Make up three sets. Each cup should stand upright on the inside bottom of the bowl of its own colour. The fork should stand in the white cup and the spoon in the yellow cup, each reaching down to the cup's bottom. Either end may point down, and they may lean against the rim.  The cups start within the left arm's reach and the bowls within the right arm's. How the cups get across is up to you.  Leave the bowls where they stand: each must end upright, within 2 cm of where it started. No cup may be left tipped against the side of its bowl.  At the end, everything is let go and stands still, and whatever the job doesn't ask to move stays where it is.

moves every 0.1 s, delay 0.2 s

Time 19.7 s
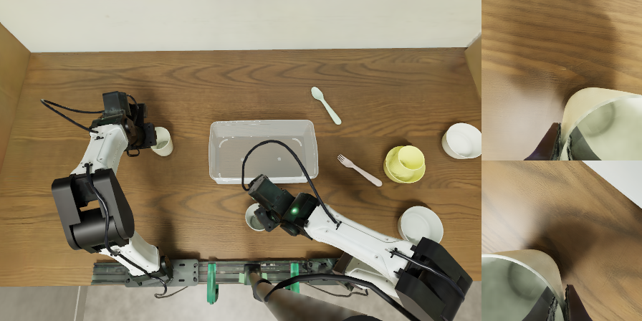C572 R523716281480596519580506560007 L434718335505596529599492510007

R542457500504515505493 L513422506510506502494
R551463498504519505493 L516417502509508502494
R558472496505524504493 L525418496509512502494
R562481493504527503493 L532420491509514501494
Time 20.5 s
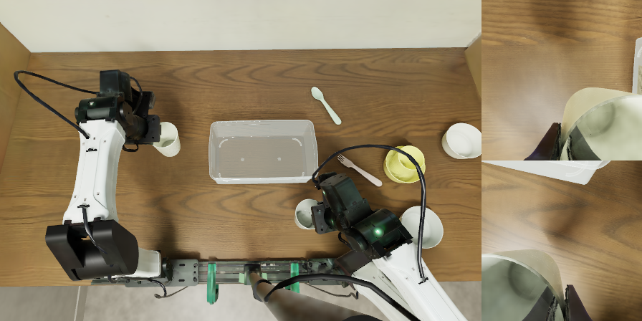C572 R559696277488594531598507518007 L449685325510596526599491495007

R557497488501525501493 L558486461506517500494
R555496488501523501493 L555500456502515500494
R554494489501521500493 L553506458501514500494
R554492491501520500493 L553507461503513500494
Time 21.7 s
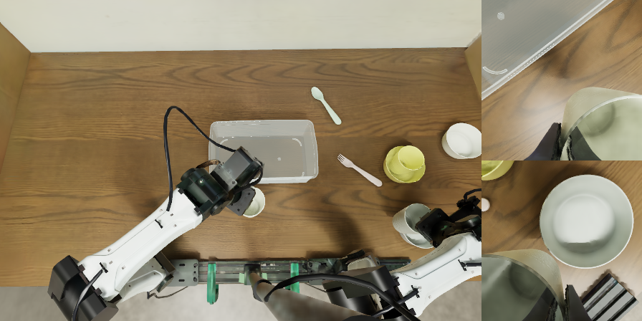C572 R625696265519595525564508423007 L507694287527594520579490440007

R527529494500515499494 L502538496501501502494
R512538494499513502494 L500534498501501502494
R501536494499509503494 L498527499
R499531495499506503494 L498523500
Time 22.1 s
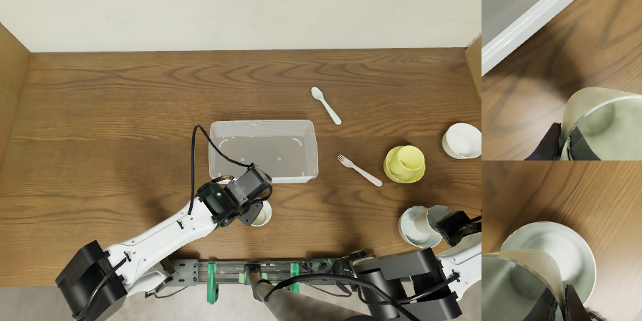C572 R639702264527593524552507415007 L511707284528594520578490438007

R498522496499504502494 L498516500
R498516497500503501494 L498511500
R498509497500503501494 L499505501
R499505498500503501494
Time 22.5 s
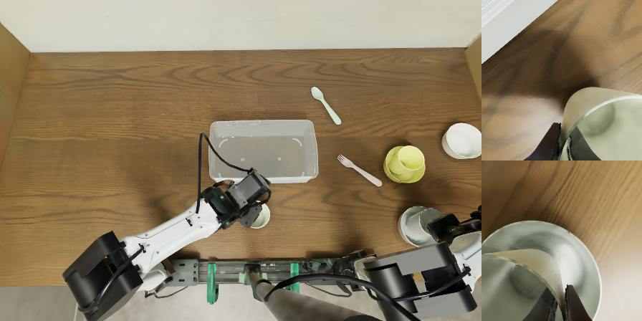C572 R640714263526594522547508412007 L510716283527594519577490438007

R499502498
R500502498
R499502498
R499502498
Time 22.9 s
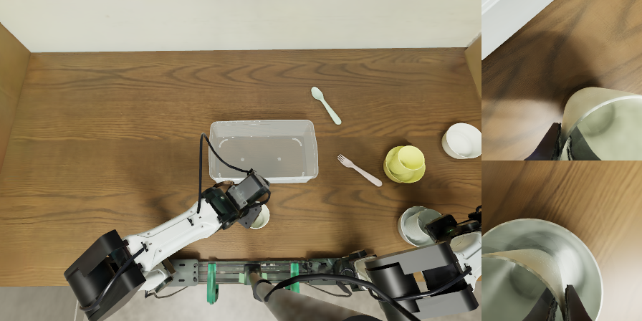C572 R640715263526594522547508412007 L510717283527595519578490438007

R500501498
hold
hold
hold
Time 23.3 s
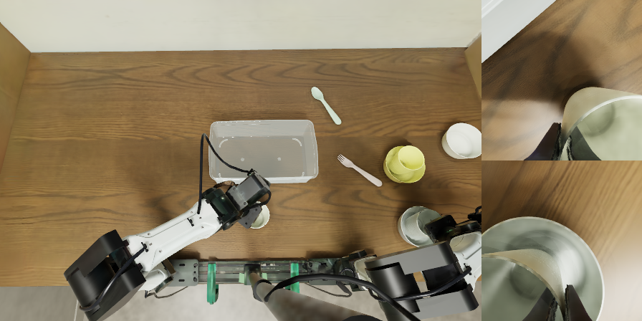C572 R639715263525594522545509411007 L510717284526594520577492437007

hold
hold
R500500500500500500540 L500499500500501500540
R500500500500500500540 L501499500500501500540
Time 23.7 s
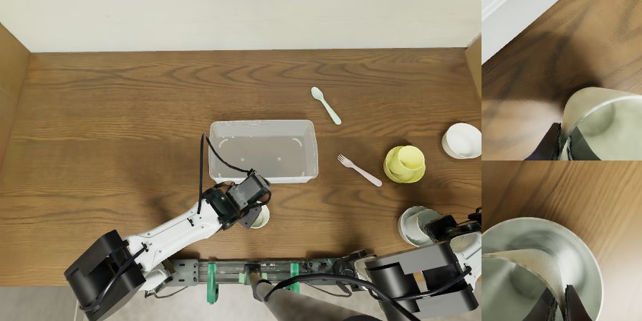C572 R640715263525594522545509411007 L510717284526594520578492437007

R500500500500500500525 L501499500500501500525
hold
R499494500 L500496499
R498487500 L500493499
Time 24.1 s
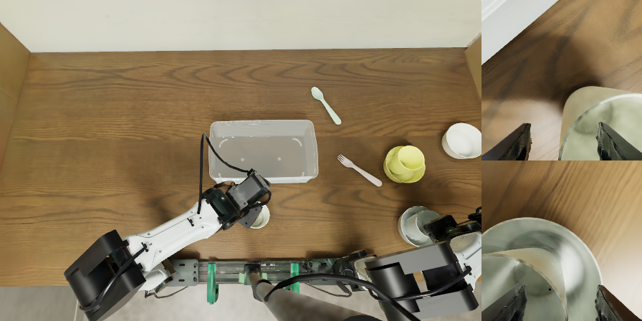C572 R640715263525594522545509411045 L510717284526594520578492437045

R498474499 L500487499
R502459500500500497500 L501481499
R498448503502496494500 L504471502502500497500
R487445505503492493500 L506465504503500496500
R466455509504484494500 L504461504503499496500
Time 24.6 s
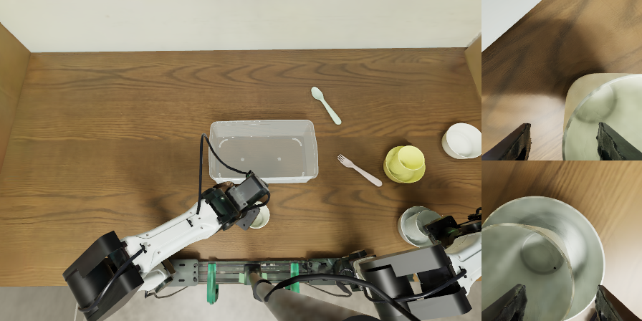C572 R635710261520596520544509411045 L508717282523596518578493437045

R452464514504477493500 L502459504503498496500
R441475519506470494500 L494460510503495496500
R435486519506466497500 L487462516503492496500
R433495518506463499500 L477468523503487497500
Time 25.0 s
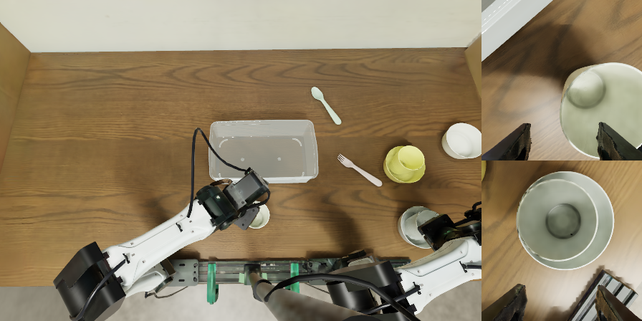C572 R625698261521595522552508415045 L507709281523596518578493437045

R435498518506461500500 L471472527503485497500
R436498518506460500500 L468477529503483497500
R436497517506461500500 L467479529503482497500
R436498515506462500500 L467481528503481498500
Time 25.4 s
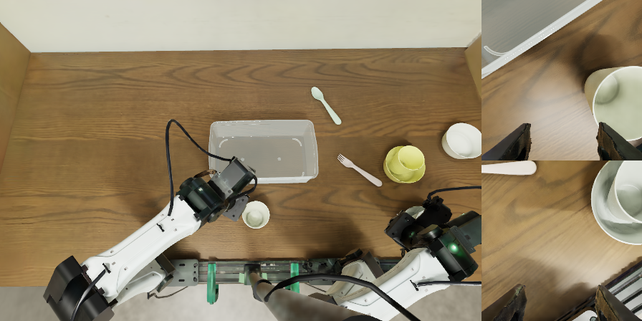C572 R604695265515593533578510438045 L500701286521595521584493446045

R437498512506464501500 L467482527503480498500
R438499508504467502500 L468484526503480498500
R440500506502470502500 L468484526503480498500
R443500506502473502500 L470485524503481499500
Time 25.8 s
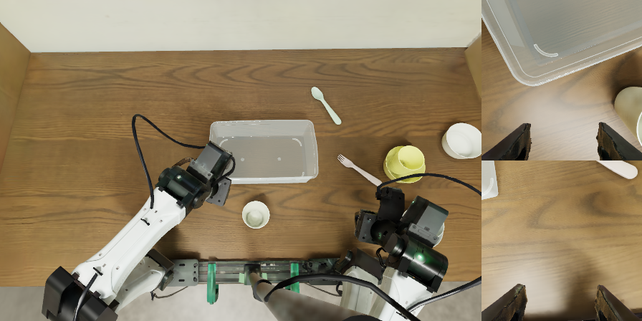C572 R583694272499590543598510483045 L489698294517595525593493464045

R446501505502476501500 L471486524503481499500
R446502505501477500500 L472488523502483499500
R444503506500477498500 L471489522501484499500
R444504507500478498500 L473491520501486500500
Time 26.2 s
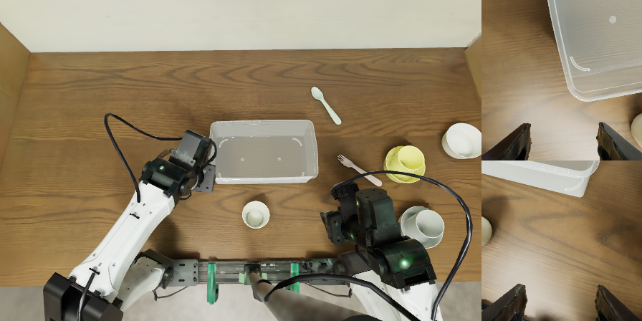C572 R558693275475587542594512532045 L478696302511595530599493485045

R445504507501478498500 L475491519501487500500
R448503508502480498500 L477492518500489500500
R449501508503481499500 L478492517501490499500
R454501509504485500500 L481492515501492499500
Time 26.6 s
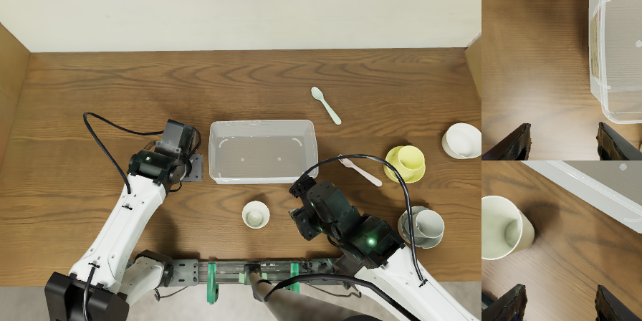C572 R539696278465588533581511557045 L470695307507594532600493499045

R458502508504486501500 L483492514501494499500
R470506507504490500500 L486492514501496499500
R478509506503492500500 L488492512
R486508504503494500500 L492492510
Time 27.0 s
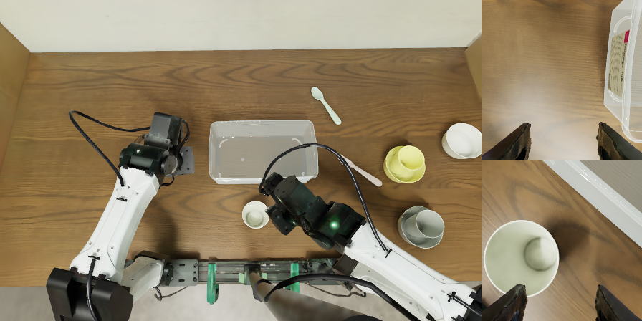C572 R525701281462588528572510568045 L464695311504595532599493507045

R492509500502495499500 L494493509501499499500
R497508497501496499500 L496493507
R498505496501496499500 L497494506
R498502496500496499500 L498493506
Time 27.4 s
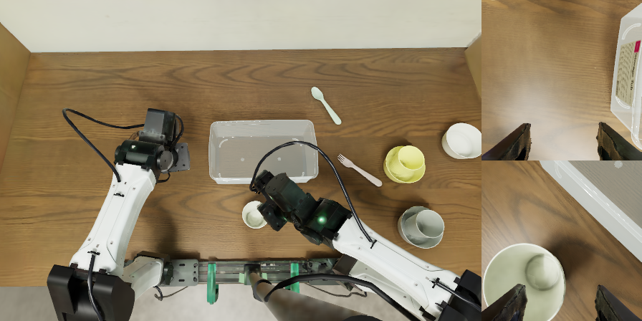C572 R520703284460587529570509571045 L461694313503595532599494509045

R498501496500496499500 L498493505
R498501496500497499500 L498493505
R498500496500497499500 L498493505
R498500497500497499500 L499495503
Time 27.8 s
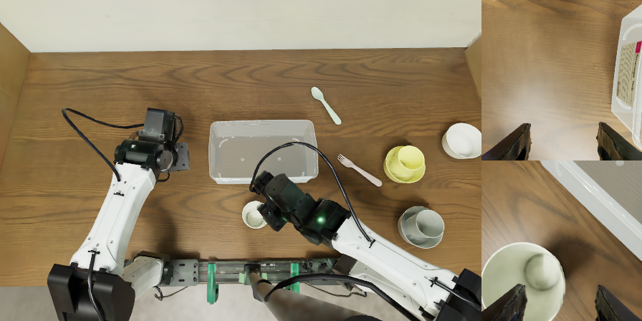C572 R520704284460587529570509571045 L461694313503595533599494509045

R499500498 L500498501
R499500498
R499499499
hold
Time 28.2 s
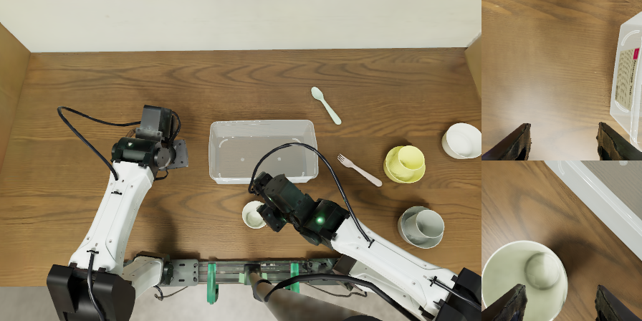C572 R520704283460587528569508572045 L460693314503594533599493510045

hold
hold
R499498501
hold
R499498501
R499498501
R499498501
R499498501
R499498501
R499498501
R499498501
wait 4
R498505501
R496509502
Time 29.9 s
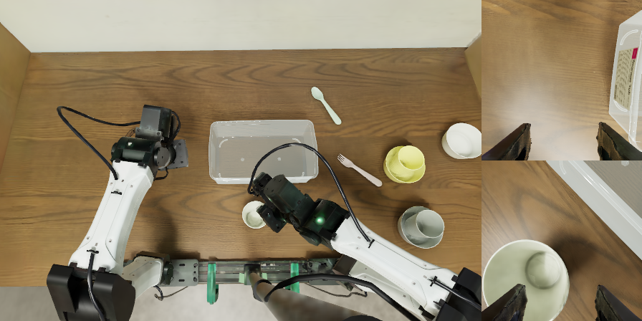C572 R520704283460587528568508573045 L461693314504594533599493509045

R494518503
R495526502
R499532499
R503534497497500497500
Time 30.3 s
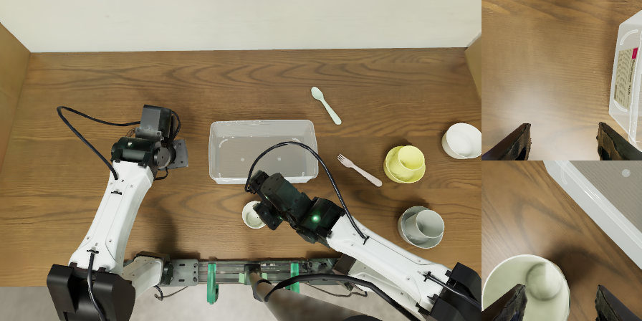C572 R517705285458586530568508573045 L461693314504594533599493509045

R504528496498500497500
R505523495498500497500
R506518494498501497500
R507514494498501498500
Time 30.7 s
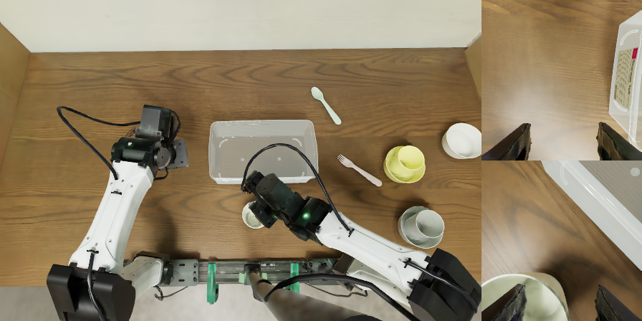C572 R515711287458586529567508573045 L461693314504594533599493509045

R507512495
R508512495
R507511495
R508511495498501498500
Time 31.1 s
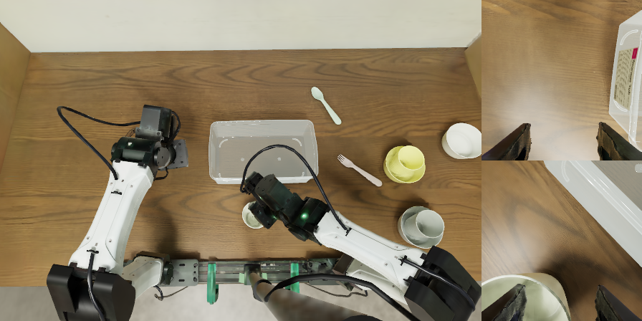C572 R515713286458586529567508574045 L461693314504594533599493509045

R506508497499501498460
R503504499499501499460
R502502500500501499476
R502501500500500499493
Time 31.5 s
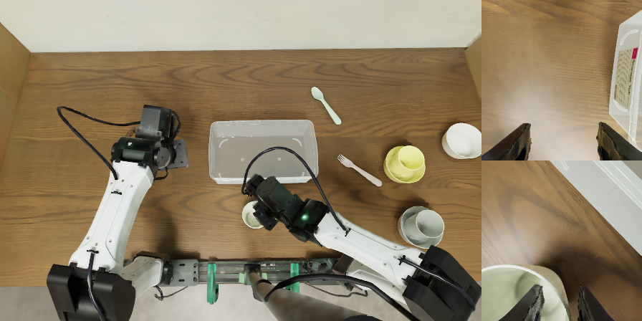C572 R516715285459587528568508573016 L461693314504594533599493509045

R502501500500500499493
R501501500500500499493
R503495501
R505489501
R508475502
R509462505
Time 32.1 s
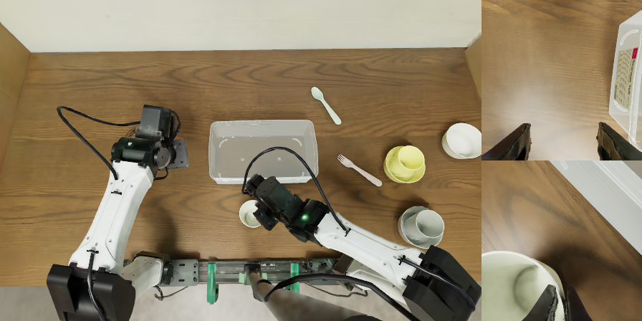C572 R517715285460587528568508573007 L461693314504594533599493509045

R507442512504503504493
R504427516506505507493
R511417518506508507493
R519414518506512507493
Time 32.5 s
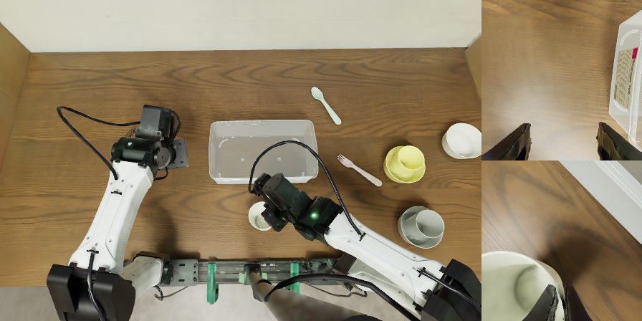C572 R523707283466591525570507571007 L461693314504594533599493509045

R533420521506515506493
R544427523506517506493
R557445525506519505493
R563458524506517505493
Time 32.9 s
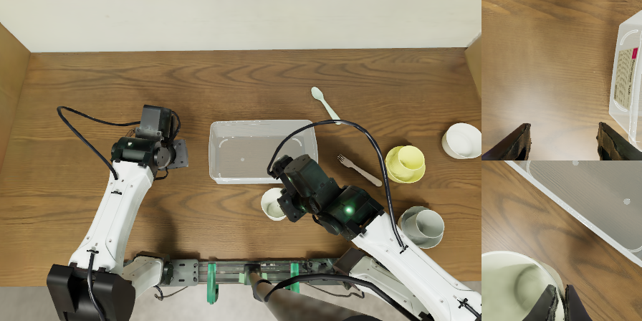C572 R534684288470590531581507559007 L461693314504594533599493509045

R566474521505516504493
R565484520505515503494
R564491520505515503493
R565494520505515502494
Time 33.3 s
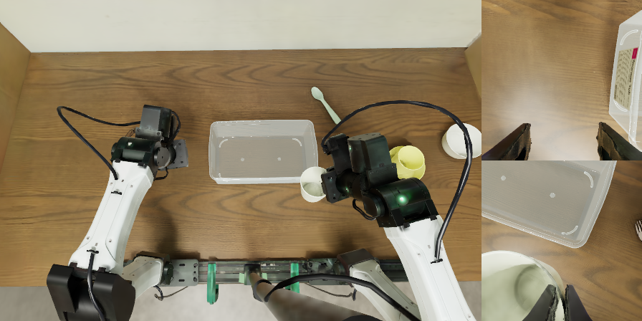C572 R556676295479590539594507534007 L461693314504594533599493509045

R565497521505516502494
R565498523505517502493
R566498523505518501494
R568496524505519501494
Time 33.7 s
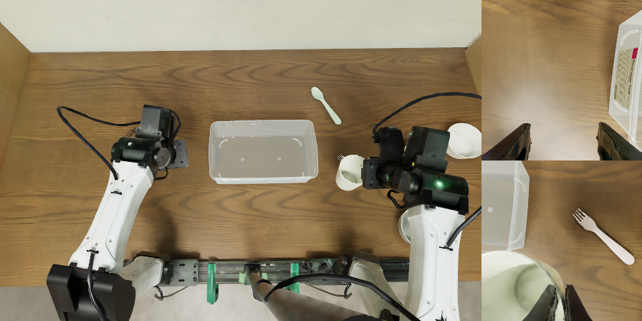C572 R585678301492589544600507504007 L461693314504594533599493509045

R570494525506521500494
R571494525506522500494
R572495524505523500494
R575495523504525500494
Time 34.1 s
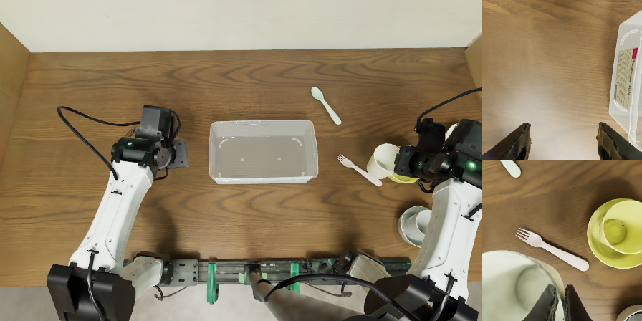C572 R606682307502589545598507481007 L461693314504594533599493509045

R578495523503526499494
R580495523503527498494
R582495522503526498494
R583496521503526498494
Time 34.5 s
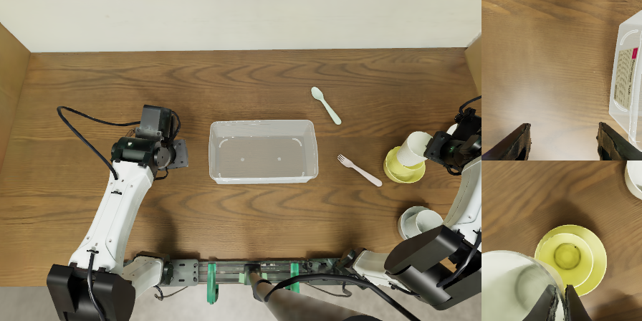C572 R633685315515589543588508454007 L461693314504594533599493509045

R584498521504525498494
R584499521504524498494
R580506519503522498494
R575512517503520498494
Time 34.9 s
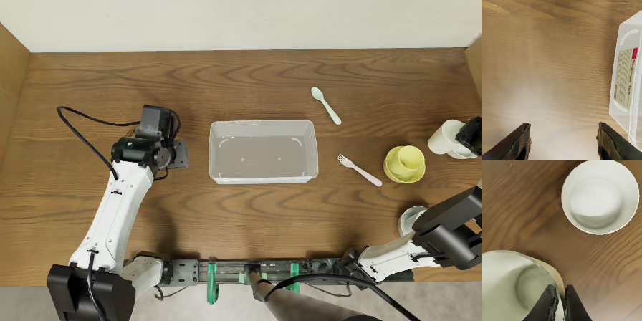C572 R659688323526589538574507433007 L461693314504594533599493509045

R561523512502516498494
R551530509502514499494
R536531506502511498494
R526530504503509498494
